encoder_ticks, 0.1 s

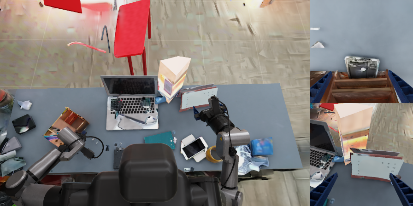R joints -3 -28 -25 -127 131 -72 75, 441 -312 274, 79 23 -56, 28 -96 1, 101. L joints -14 64 -35 -109 -140 -76 -6, 302 390 57, 14 20 -97, -82 57 0, 101. Camera 0 -45 1351, 39 -1 -92, -3 -100 0
2016,1730,1768,604,3543,1224,2902,101,1885,2776,1652,804,455,1188,1977,101

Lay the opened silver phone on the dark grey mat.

2016,1730,1768,604,3543,1224,2902,101,1882,2766,1648,857,457,1221,2008,101
